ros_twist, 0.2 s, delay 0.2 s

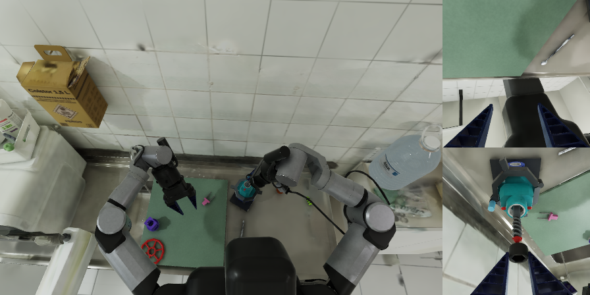R 420 -64 260, 20 29 -94, -83 55 -1, 26. L 314 191 186, -49 -36 -80, 30 -92 23, 59. Camera 58 50 1170, 48 0 -88, -2 -100 -1

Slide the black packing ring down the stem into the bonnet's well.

right_twist: {linear: {x: 0.000, y: 0.000, z: 0.000}, angular: {x: 0.00, y: 0.00, z: 0.00}}
right_gripper: {position: 0.000}
left_twist: {linear: {x: -0.020, y: 0.053, z: -0.007}, angular: {x: 0.05, y: -0.11, z: -0.25}}
left_gripper: {position: 0.059}
